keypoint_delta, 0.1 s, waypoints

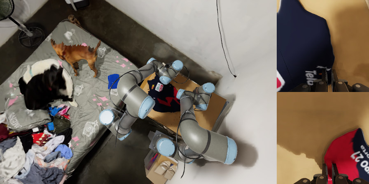R 484 1225 239, 0 100 -1, -44 -1 -90, 10. L 286 1227 398, 0 100 0, 83 0 56, 9. Camera 1635, 0 98 22, 100 0 0

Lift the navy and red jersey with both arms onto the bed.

R499498500498500492506500508 L499498499490500497506500507
